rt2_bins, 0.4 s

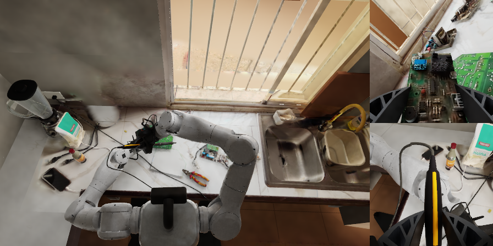R 344 165 310, -12 72 -68, 99 17 0, 21. L 507 129 81, 67 -64 -38, -70 -38 -60, 65. Camera -82 -39 1280, 50 -3 -87, -2 -100 2

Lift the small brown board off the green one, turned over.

0 134 134 137 126 128 128 255 123 125 144 144 74 126 184
